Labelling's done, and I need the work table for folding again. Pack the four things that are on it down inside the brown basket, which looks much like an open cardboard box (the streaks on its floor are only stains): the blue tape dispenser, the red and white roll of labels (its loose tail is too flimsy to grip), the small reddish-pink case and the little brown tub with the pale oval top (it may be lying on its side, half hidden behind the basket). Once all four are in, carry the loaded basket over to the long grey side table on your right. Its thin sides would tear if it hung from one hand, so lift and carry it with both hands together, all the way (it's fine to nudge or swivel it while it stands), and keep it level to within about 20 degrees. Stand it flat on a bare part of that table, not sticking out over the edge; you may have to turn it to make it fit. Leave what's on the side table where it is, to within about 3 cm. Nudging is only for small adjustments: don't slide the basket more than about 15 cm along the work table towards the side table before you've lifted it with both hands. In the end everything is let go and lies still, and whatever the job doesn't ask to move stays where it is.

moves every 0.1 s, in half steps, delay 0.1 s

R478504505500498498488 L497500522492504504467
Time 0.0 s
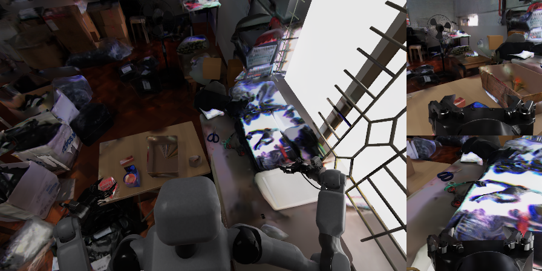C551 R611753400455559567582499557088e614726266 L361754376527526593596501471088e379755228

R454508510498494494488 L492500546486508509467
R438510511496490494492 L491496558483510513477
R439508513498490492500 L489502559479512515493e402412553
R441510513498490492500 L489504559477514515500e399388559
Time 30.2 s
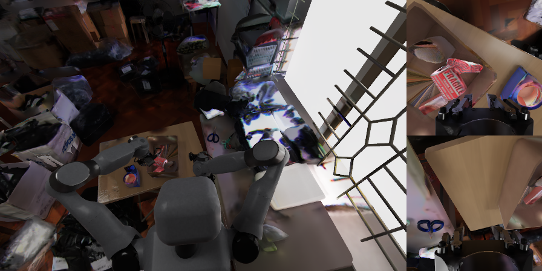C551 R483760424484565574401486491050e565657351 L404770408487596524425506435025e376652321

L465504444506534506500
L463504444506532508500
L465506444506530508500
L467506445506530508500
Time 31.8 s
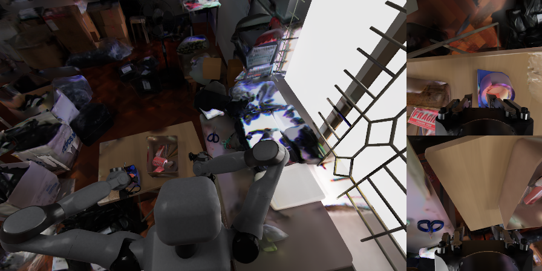C551 R483760424484565574401486491050e565657351 L388778384490590542402499479025e352663286

L498518498
L498516498
L498508500
hold
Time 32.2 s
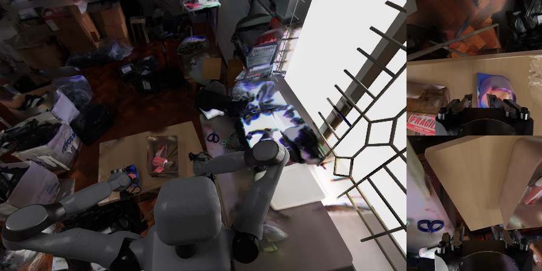C551 R483760424484565574401486491050e565657351 L387781383490591541402499479025e352664288

hold
hold
L498522510
L495544518
L493558518
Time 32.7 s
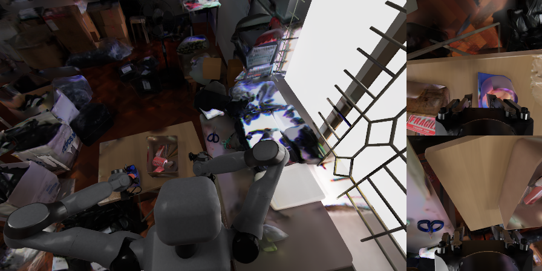C551 R483760424484565574401486491050e565657351 L387784385491590542402500479025e352665290

L493556520
L493550518
L493544518
L496526510498500500475
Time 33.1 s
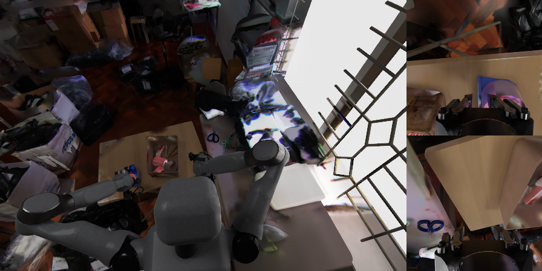C551 R483760424484565574401486491050e565657351 L386794389491590542402500479025e354667299

L498510502498502500475
L500500500500502500485
hold
hold
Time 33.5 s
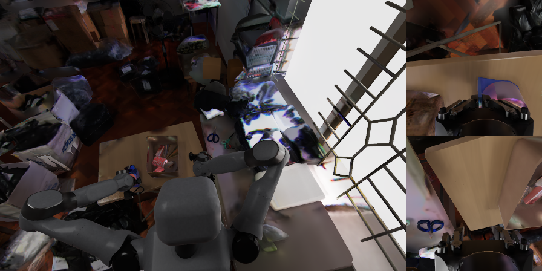C551 R483760424484565574401486491050e565657351 L386796390491591541402500479005e354668302

hold
L508468508
L519436515
L530400533
L536386538
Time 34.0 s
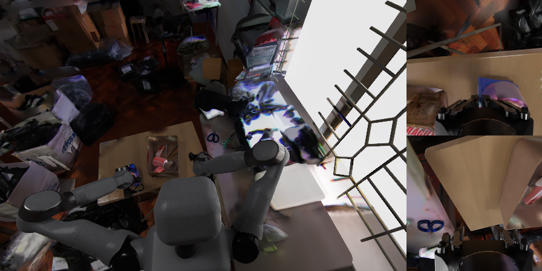C551 R483760424484565574401486491050e565657351 L388789390491591539402500479005e355664300

L540382544
L542386548
L524428535e514480501
L505470518e500500498
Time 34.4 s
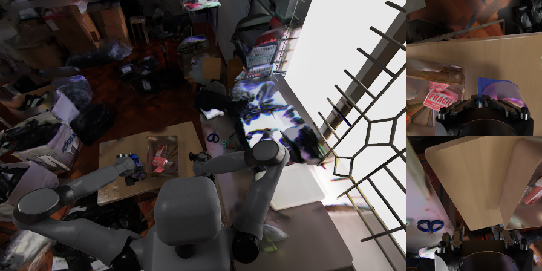C551 R483760424484565574401486491050e565657351 L396769397492591540402500479005e360656299

hold
hold
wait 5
L517476515
L533456528
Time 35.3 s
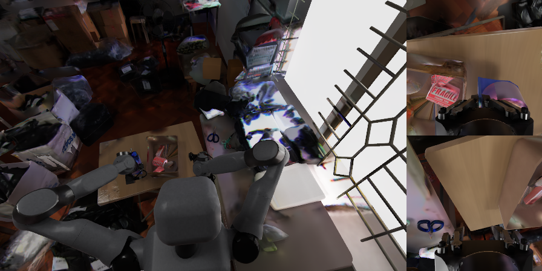C551 R483760424484565574401486491050e565657351 L396766398491591541402500479005e360655300

L542456542502506502496
L542472542502508502496
L546490538500510500496
L548494540500512500496
